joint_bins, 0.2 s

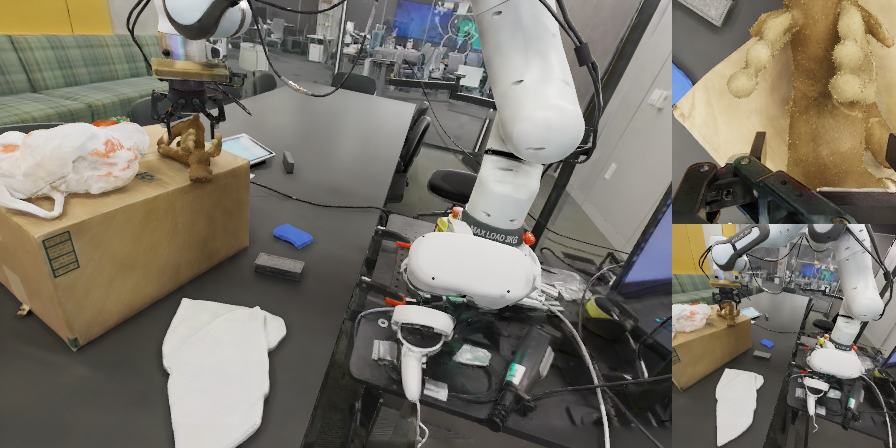R joints -1 32 3 -91 -2 121 54, 684 26 314, -2 0 -100, 77 63 -2, 84. Camera 177 688 602, 17 -84 -51, -95 -29 15

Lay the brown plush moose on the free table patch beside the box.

128 128 128 128 128 128 128 254
